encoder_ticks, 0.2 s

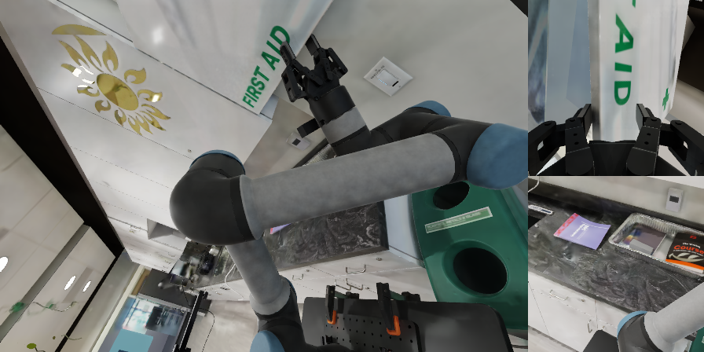R joints -236 -48 94 -286 -72 -62, 504 -367 724, 52 -23 82, -76 32 57, 50. Camera 59 -550 767, 57 79 -22, 24 -42 -88
-631,1506,3119,-1206,1223,1338,50

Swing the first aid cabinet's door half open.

-635,1471,3185,-1226,1198,1295,50
